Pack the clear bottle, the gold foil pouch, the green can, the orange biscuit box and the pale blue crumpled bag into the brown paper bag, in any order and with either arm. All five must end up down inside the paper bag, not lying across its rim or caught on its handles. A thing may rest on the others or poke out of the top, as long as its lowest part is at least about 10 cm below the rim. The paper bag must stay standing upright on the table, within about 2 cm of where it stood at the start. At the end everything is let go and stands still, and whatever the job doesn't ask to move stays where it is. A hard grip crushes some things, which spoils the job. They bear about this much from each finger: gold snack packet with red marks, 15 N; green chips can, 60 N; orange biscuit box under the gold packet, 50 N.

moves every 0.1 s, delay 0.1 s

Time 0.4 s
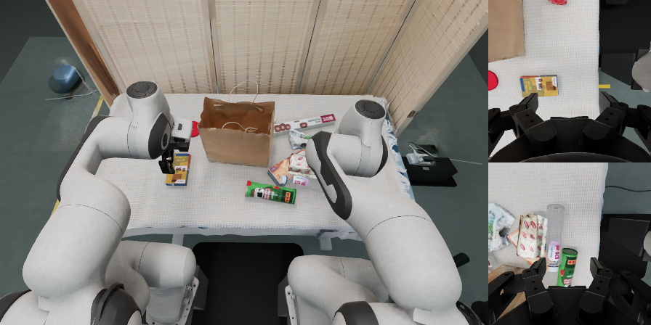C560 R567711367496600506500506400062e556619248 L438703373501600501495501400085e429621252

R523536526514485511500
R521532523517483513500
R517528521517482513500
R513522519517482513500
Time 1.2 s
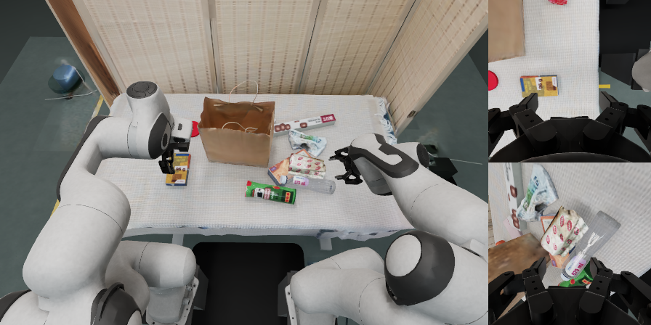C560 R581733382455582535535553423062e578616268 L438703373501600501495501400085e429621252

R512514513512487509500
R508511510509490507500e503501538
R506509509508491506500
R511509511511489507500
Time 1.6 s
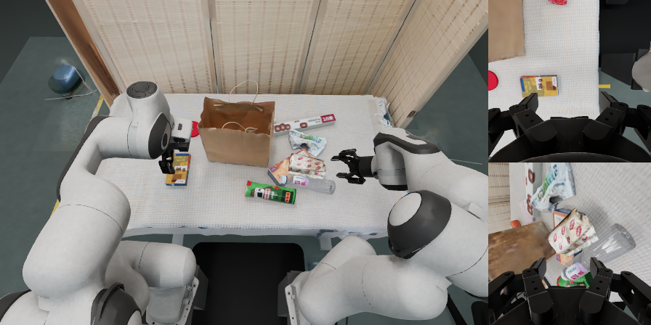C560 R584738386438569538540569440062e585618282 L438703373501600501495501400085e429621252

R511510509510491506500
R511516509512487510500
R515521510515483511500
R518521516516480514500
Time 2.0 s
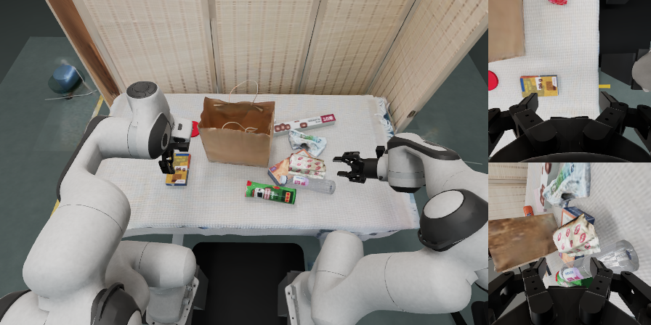C560 R587743390425555536541582460062e603628285 L438703373501600501495501400085e429621252

R517517513514484511500
R513511510511487508500
R507506507507491504500e519531507
R505507506505492504500e515528507
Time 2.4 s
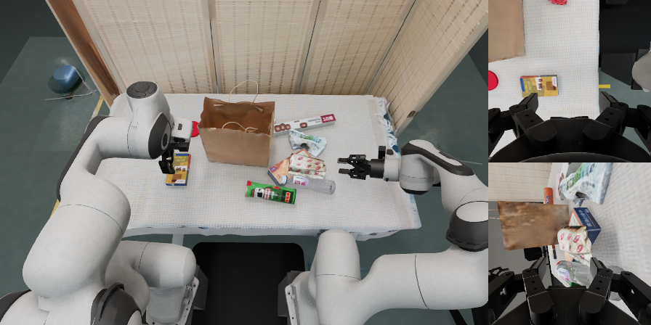C560 R592750394411536528533593485062e625650287 L438703373501600501495501400085e429621252

R505506503503496503500
R505503501502497502500
R503501501
hold
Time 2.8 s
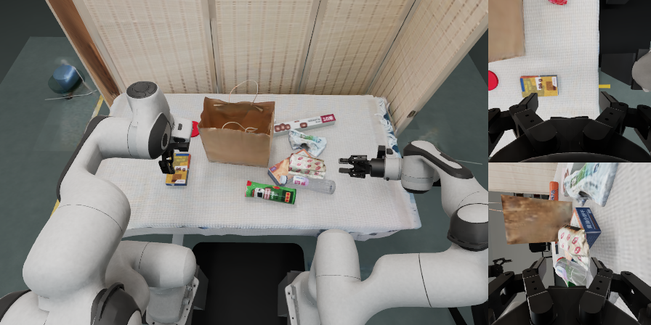C560 R594752395408531524530595491062e629658289 L438703373501600501495501400085e429621252

hold
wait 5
R493514502
R486527503
R480534506
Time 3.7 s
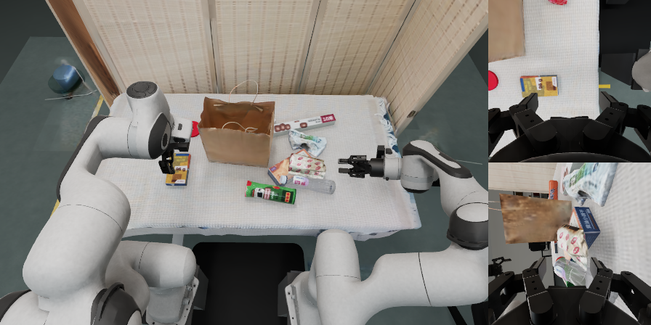C560 R593755396408531523530595491062e629659290 L438703373501600501495501400085e429621252

R481530506
R483516505
R480509505e503508501
R477503506e502506500
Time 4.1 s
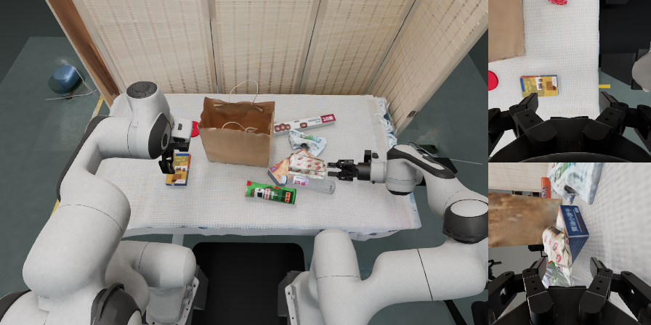C560 R585765398408531523530595491062e631666294 L438703373501600501495501400085e429621252

R476502506
R477501505
R477500506
R486500505
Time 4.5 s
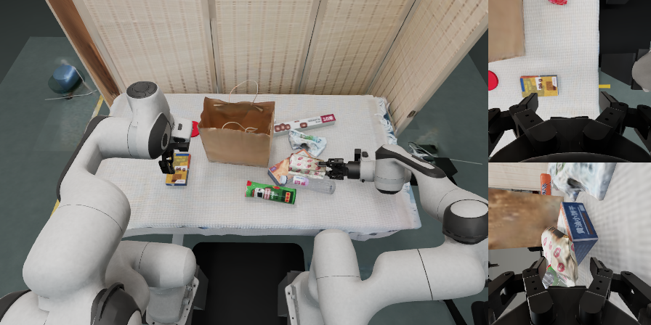C560 R575766400408531523530595492062e632667295 L438703373501600501495501400085e429621252

R496500502
R503494500501501500465
R501487499500501500465
R498483500500500500469
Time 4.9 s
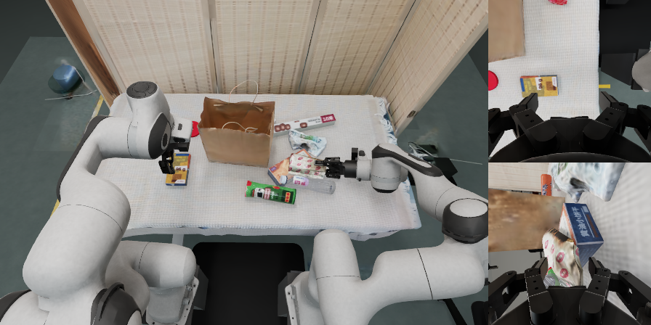C560 R573765401408531524530595492053e631667296 L438703373501600501495501400085e429621252

R498483499500500499479
R499484500500500500489
R499485499e500494490
R499491499e501498493
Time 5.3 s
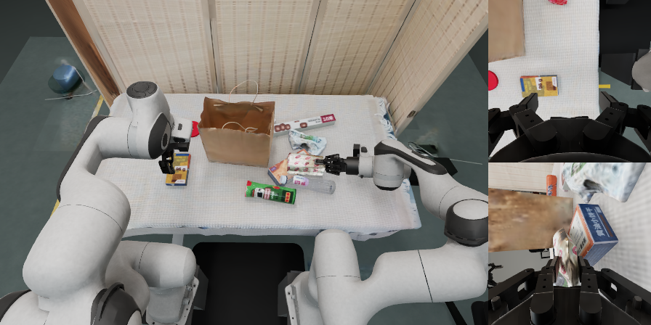C560 R573758401408531524530595492027e630663294 L438703373501600501495501400085e429621252

R499497499
hold
hold
hold
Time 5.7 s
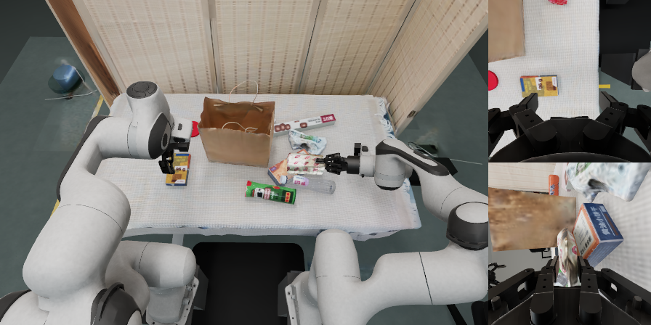C560 R573756401408531524530595492027e631663292 L438703373501600501495501400085e429621252

hold
hold
hold
R500500500500500500489
R500500500500500500489
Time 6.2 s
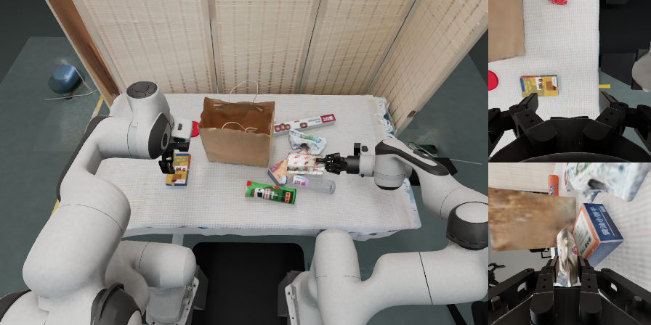C560 R573756401408531524530595492025e631663292 L438703373501600501495501400085e429621252

R500499500500500500493
hold
hold
hold
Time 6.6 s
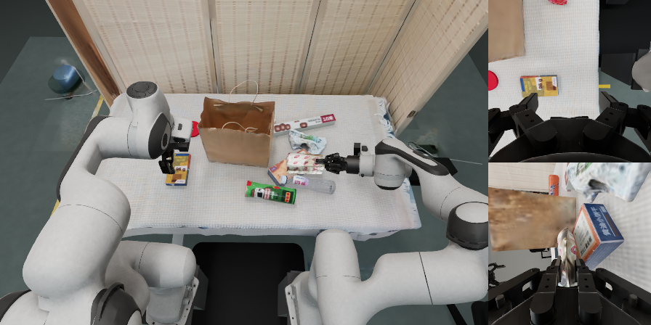C560 R573756401408531524530595492017e630662292 L438703373501600501495501400085e429621252

R500483500
R500466500
R495448501
R490445502
R486452503e492482484
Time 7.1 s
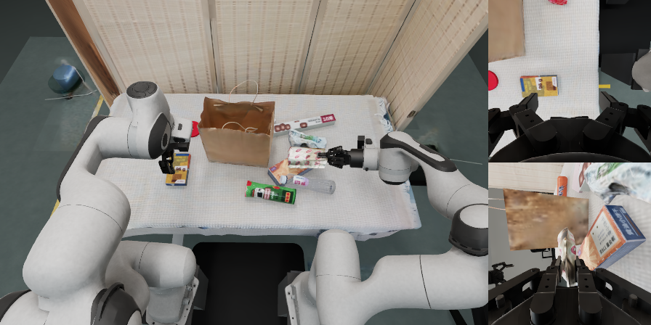C560 R572742402408532524531595492017e627655288 L438703373501600501495501400085e429621252

R488460503e494488485
R493473502
R495481501
R496488501
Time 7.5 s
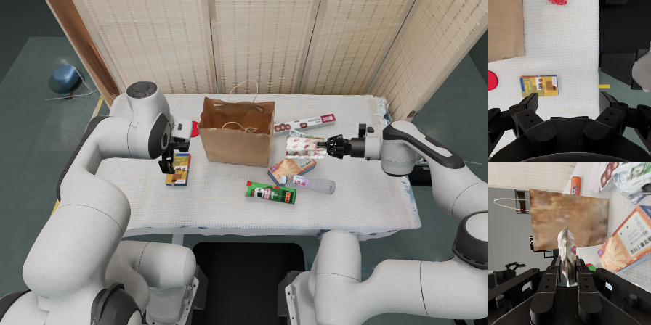C560 R567727403408532524531595492017e624649284 L438703373501600501495501400085e429621252

R497490501
R500495500
R500497499
hold
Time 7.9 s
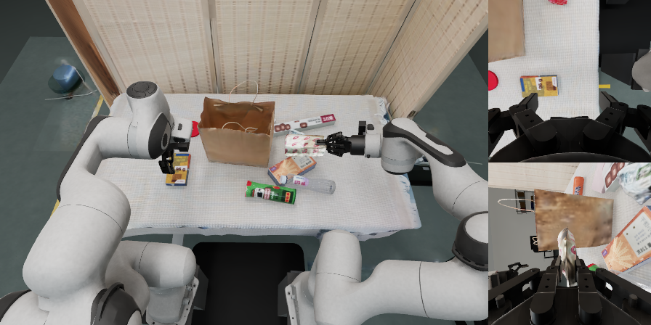C560 R566724403408532524531595492017e623648283 L438703373501600501495501400085e429621252

hold
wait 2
R498490501 L487500498
R496482501 L474500496
R493468502 L465500495
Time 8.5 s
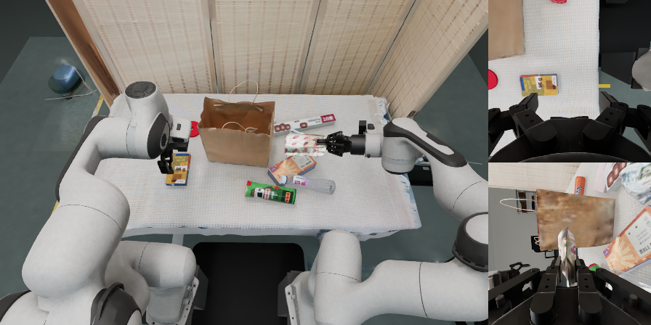C560 R566722403408531524530595492017e623647282 L435703373501600501495501400085e429622252

R492462501 L467500495
R489450502 L470500495
R487443502 L468500495
R479445505499500496500e486484489 L468500495
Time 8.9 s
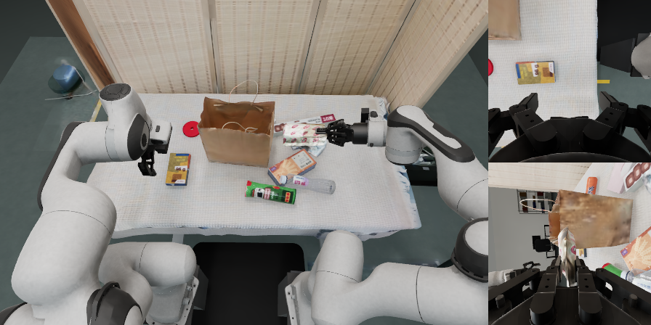C560 R562705404408531524530595492017e618640279 L422703371502600501495501400085e429622250

R474453508499500493500e484483495 L468500495
R464466512498499488500 L469500495
R459475515497499485500 L468499495
R450484518496499481500 L481500498
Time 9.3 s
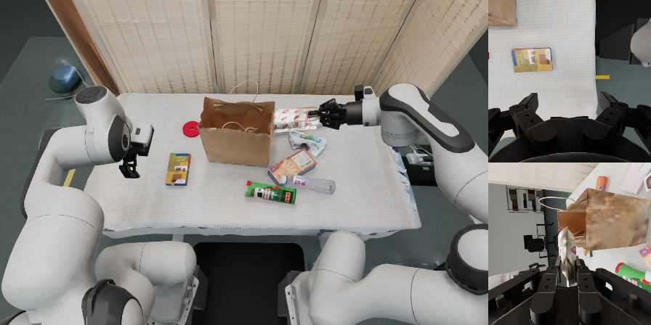C560 R550687408412543521542590490017e609632279 L409703369502600501495501400085e430623249

R446488521496499479500 L494500500
R444493521496498478500 L503500501
R444492522496498477500
R444491522495499477500
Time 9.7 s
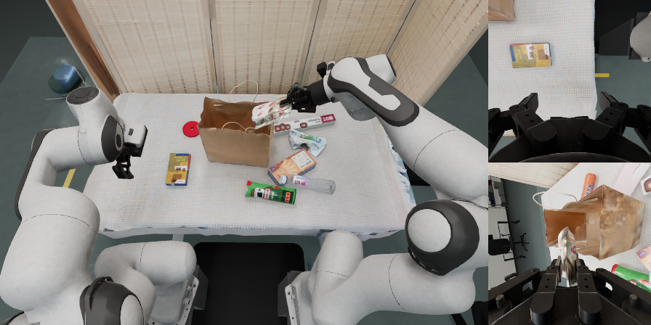C560 R527683416429569516567573487017e587620289 L406703369501600501494501400085e430623250

R446491521495499477500
R455492520496498480500
R469493514498499487500
R466492515497498486500
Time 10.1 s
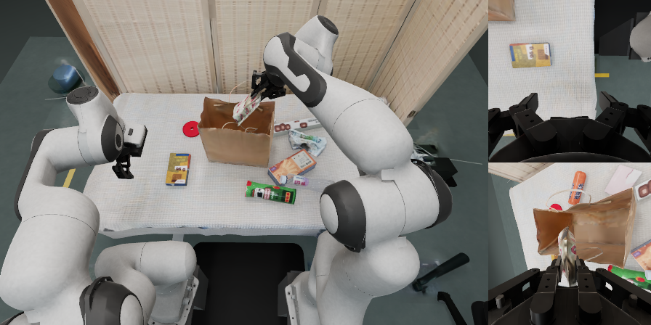C560 R505681424453588509587548484017e552616300 L406703368501600501495501400085e430623250

R457491516496498483500
R442490522495497477500e419544542
R438495521496498478500
R456488517496499483500
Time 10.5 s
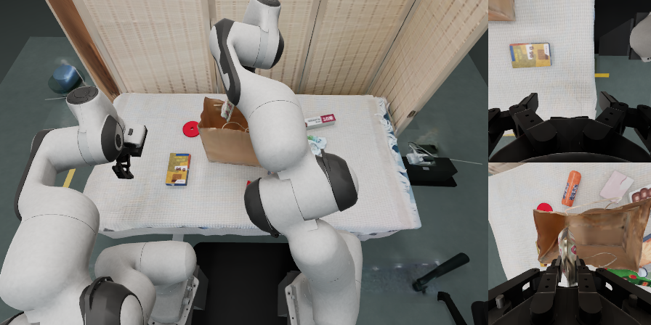C560 R485682431479598503596522485017e521628311 L406703368501600501495501400085e430623250

R478487511497499489500
R480499508498499492500
R487511504500500496500
R497509501
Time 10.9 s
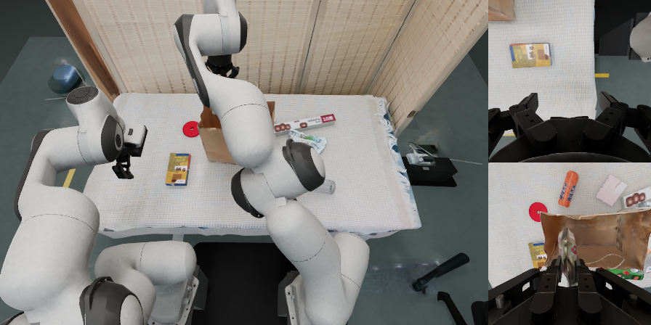C560 R474682435494600498599506486017e514641324 L406703368501600501495501400085e430623250

R503524499502500501500
R502542498503499501500e494486477
R500555497503499500500e493488476
R501551497503500501500
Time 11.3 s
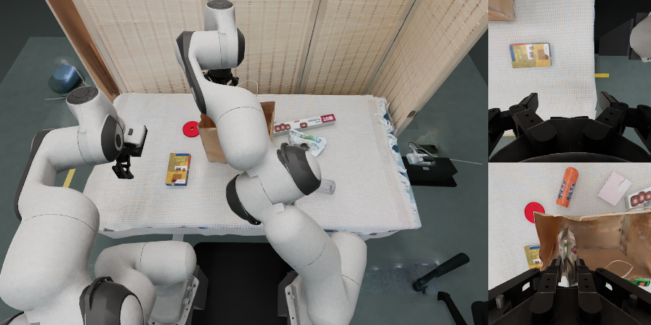C560 R474695434494600500599506486017e511640320 L406703368501600501495501400085e430623250

R503545499503500501500
R502547498503500501500
R501546498503500502500
R504543499504499503500
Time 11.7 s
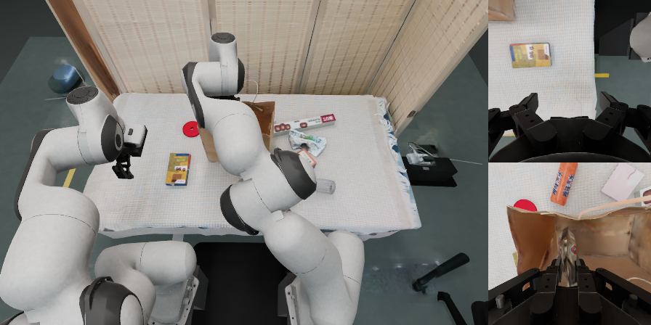C560 R475716433493600502599507485017e508639316 L406703369501600501495501400085e430623250

R512534498504499506500e509489496
R515528497505500508500e515484496
R518521496505499511500
R521520496505499511500
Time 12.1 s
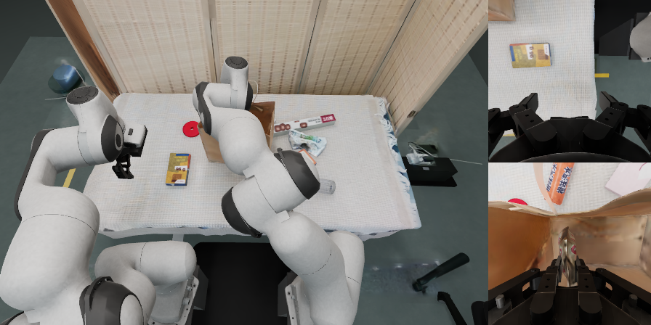C560 R480732432485599507598516486017e510637315 L406703369502600501495501400085e430623250

R519522496505499510500
R516521497505499510500
R511518498504499508500
R510517499503500507500
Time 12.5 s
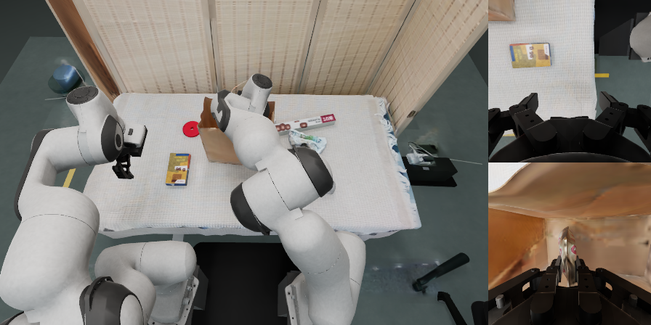C560 R488741430472595513595529488017e515634315 L406703369502600501495501400085e430623250

R505515500502500505500
R503515500502499505500
R502507502
R500500503
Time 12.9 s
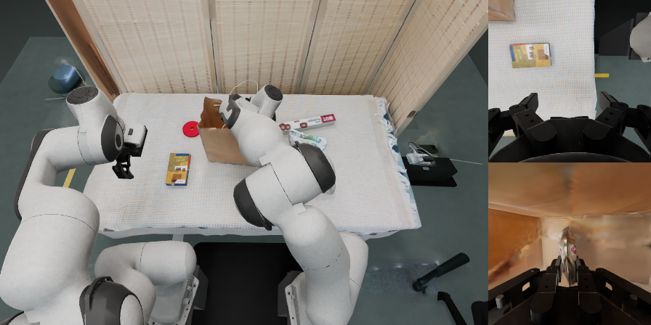C560 R491749429466593514593536488017e516634317 L406703369502600501495501400085e430623250

R498495502
R498496501
R499497501
R500498500
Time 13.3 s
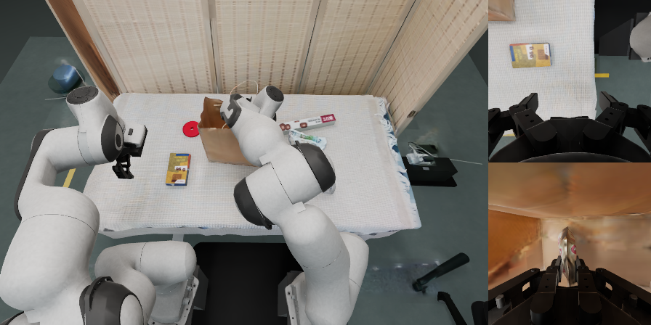C560 R491749430465592515592537489017e517634318 L406703369502600501495501400085e430623250

hold
hold
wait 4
R500500500500500500518
R500500500500500500518
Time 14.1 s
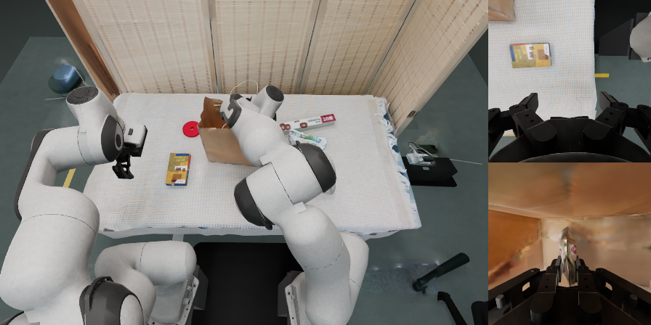C560 R491748430465592515592537489018e517634318 L406703369502600501495501400085e430623250

R500499500500500500514
hold
hold
hold
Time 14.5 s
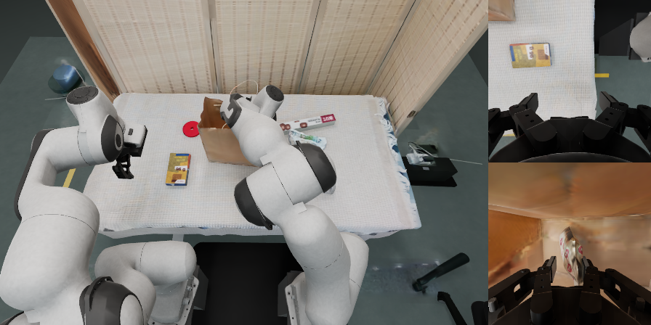C560 R491748430465592515592537489035e517633317 L406703369502600501495501400085e430623250

R506483497
R513466495
R513451493501500496500
R509451493501499492500
R499453496501499486500
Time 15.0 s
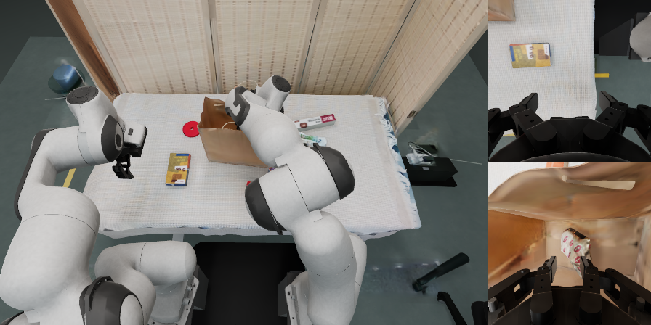C560 R496734429468593516594534490035e523627311 L406703369502600501495501400085e430623250

R495451498501499483500
R504452502500501484540e509492489
R510457502499504487540e510494495
R528473505495508495540
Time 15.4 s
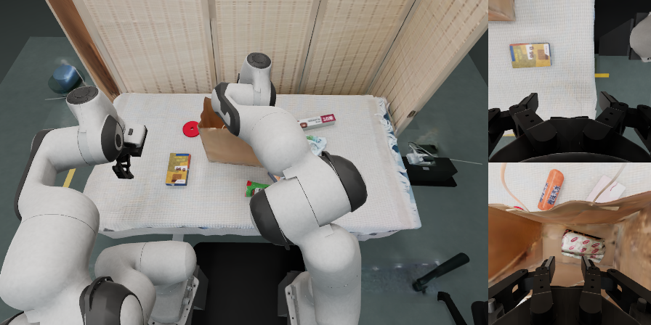C560 R496714428489598517599513490043e525623305 L406703369502600501495501400085e430623250

R535482506492511500532
R547495508489514507523
R552499510488517512514
R556504510488518515500
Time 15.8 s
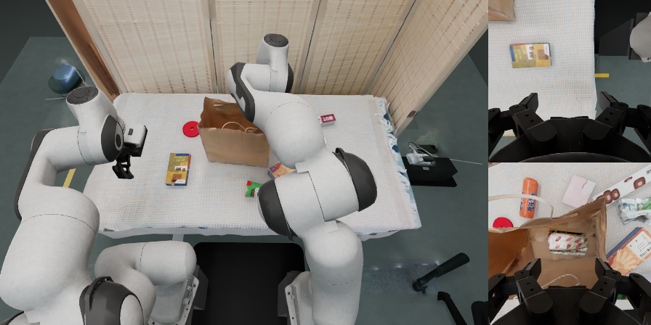C560 R512708430488599508594514470078e530623308 L406703369502600501495501400085e430623250

R557505510488518515500e516508529
R552508510488518515500e516511532
R550510511488518516500
R544516510488518516500
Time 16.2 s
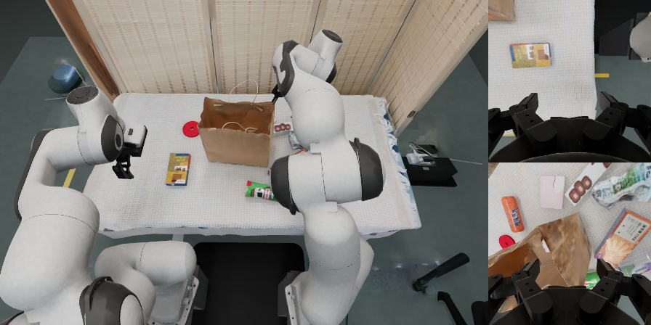C560 R536711433466594497577526442080e536626319 L406703369502600501495501400085e430623250

R539520509488518515500
R533528509488518515500
R529532509488518516500
R525537508488518516500
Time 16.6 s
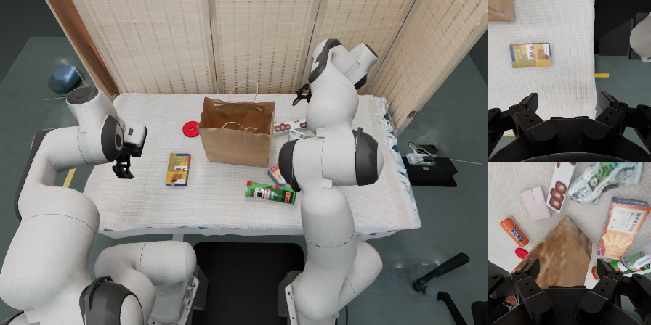C560 R553720435445583494551528419080e543635333 L406703369502600501495501400085e430623250

R524538508488518516500
R523538508488518515500e529526525
R524538508489519516500e532527523
R525538507489519516500
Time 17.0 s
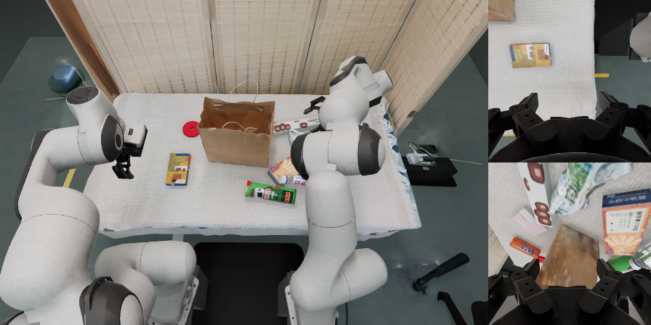C560 R563737437427568498521519404080e553646345 L406703369502600501495501400085e430623250

R524538507489519516500
R519533508490515513500
R515525507493512510500
R510514505495508507500
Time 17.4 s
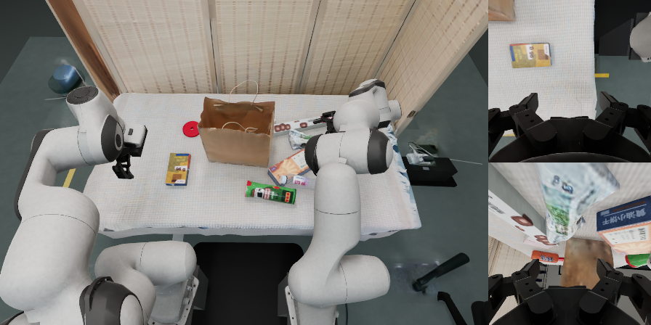C560 R573752439416553509493505400080e564657352 L406703369502600501495501400085e430623250

R507510505497506506500
R505507503498504504500
R504506503499503503500
R501501502
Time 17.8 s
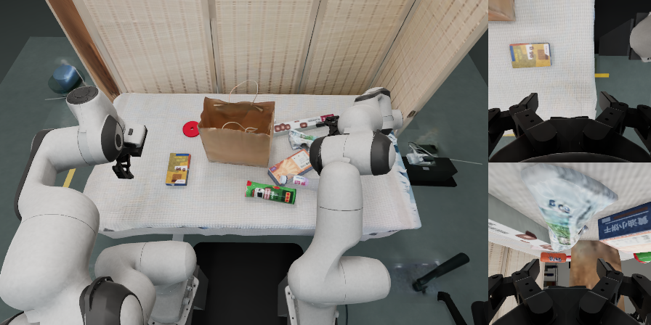C560 R576756440413548514484499401080e568662353 L406703369502600501495501400085e430623250

R499499502
hold
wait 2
R492510503
R484521505
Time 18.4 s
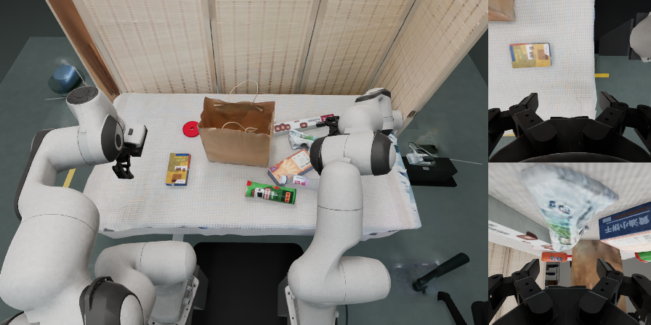C560 R576756440413547514483499401080e568663354 L406703369502600501495501400085e430623250

R479529506
R480527506
R486520505
R489520504
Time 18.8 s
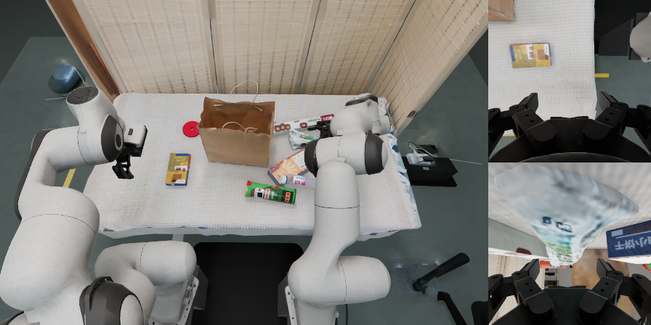C560 R568767442413547514484499401080e565667356 L406703369502600501495501400085e430623250

R490519503
R491517503
R495508502
R499502501
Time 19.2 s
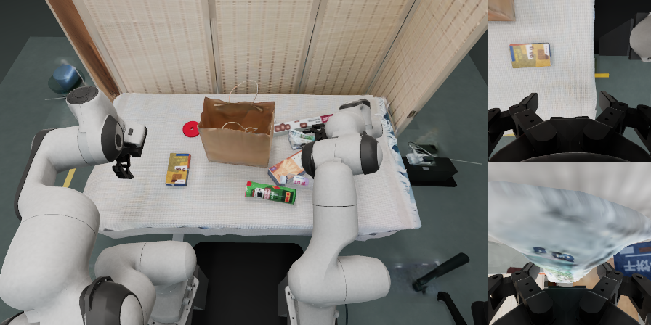C560 R564774443413547514484499401080e564671357 L406703369502600501495501400085e430623250

R501500501500499500460
R501500501500499500460
R500500500500500500460
R500500500500500500460
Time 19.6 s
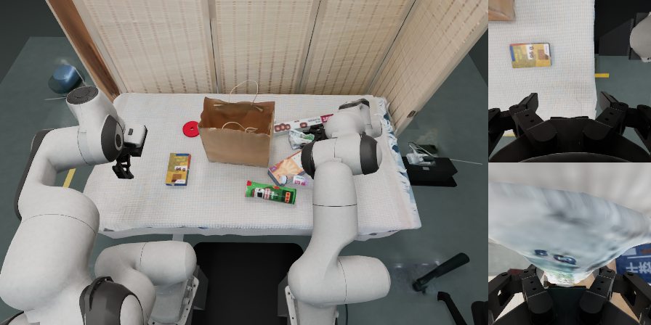C560 R564774443413547513484499401062e564671357 L406703369502600501495501400085e430623250

R499500500500500500460
R499501500500500500460
R500501500500500500460
R500500500
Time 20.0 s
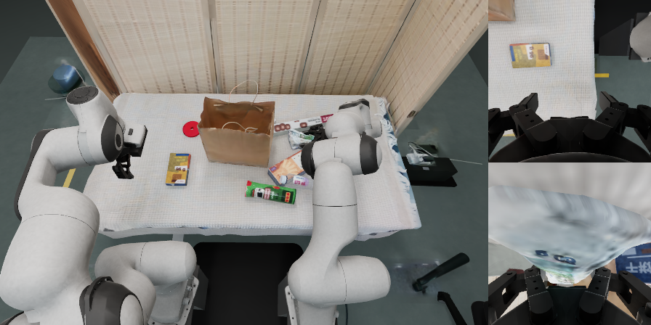C560 R563774443413547514484499401058e564670357 L406703369502600501495501400085e430623250

R500484500
R500467500501500499490
R496452498504494495490
R492450496507489491490e490461484
R489462496507487490490e489468486
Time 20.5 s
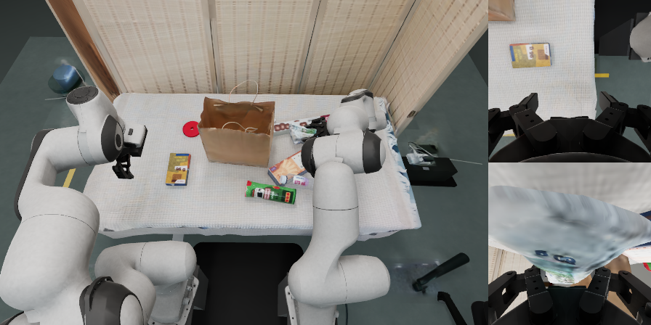C560 R563760443414550511490504401058e562662354 L406703369502600501495501400085e430623250

R492470497507489490490
R495480496505492493490
R496485497504494495490
R497491497503496497490
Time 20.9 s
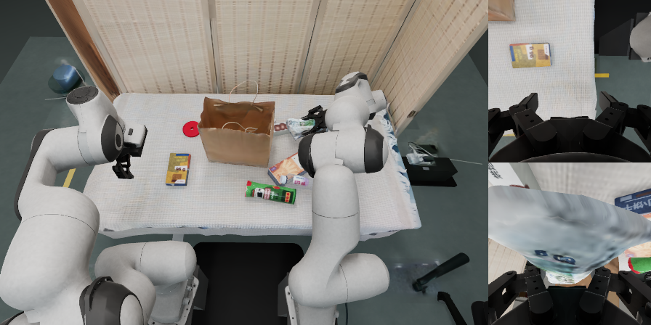C560 R560748443420560504505514401058e558653350 L406703369502600501495501400085e430623250

R500494498501498498490
R500497498
hold
hold
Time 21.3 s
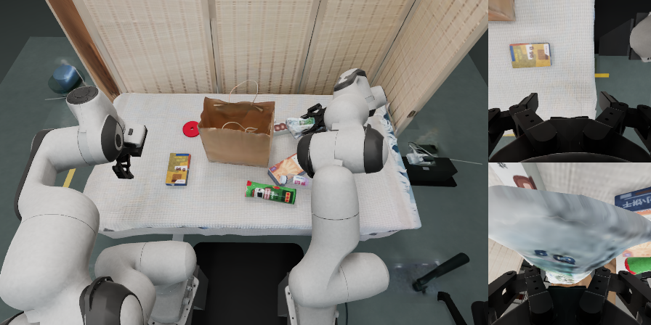C560 R559746442421561503508515402058e557651349 L406703369502600501495501400085e430623250

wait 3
R498491499502497497490
R497483499504494495490
R495470499507491492490
R495465498508489491490
